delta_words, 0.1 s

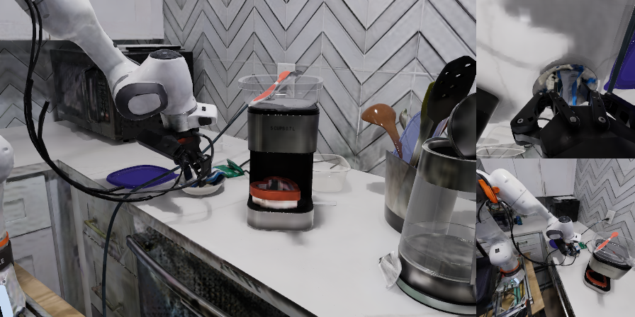R -112 364 1024, 13 95 28, -72 -10 68, 53. Camera 392, 0 29 96, 100 0 0

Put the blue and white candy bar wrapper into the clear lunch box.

R right 6 down 6 away 6 tipaway 0 close 1
